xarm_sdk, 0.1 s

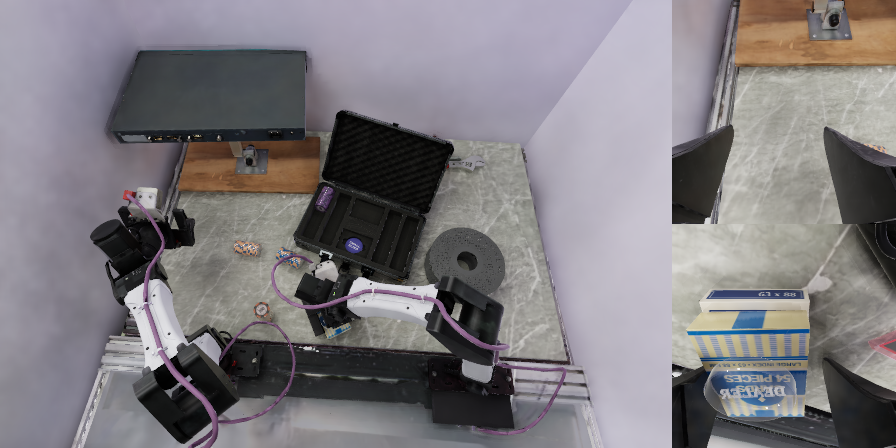R 115 26 16, 18 10 -98, 46 -89 -1, 84. L 287 434 189, 93 2 -36, 2 -100 0, 83. Camera -86 30 956, 46 1 -89, 6 -100 2
right.set_servo_cartesian([115.0, 26.0, 16.3, -179.5, -12.0, 27.2])
right.set_gripper_position(818)
left.set_servo_cartesian([287.3, 434.2, 189.4, 179.4, -69.0, 2.0])
left.set_gripper_position(812)

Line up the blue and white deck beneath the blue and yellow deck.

right.set_servo_cartesian([116.3, 22.0, 18.4, -180.2, -11.5, 27.3])
left.set_servo_cartesian([287.4, 434.3, 189.3, 179.2, -69.1, 2.2])
left.set_gripper_position(813)
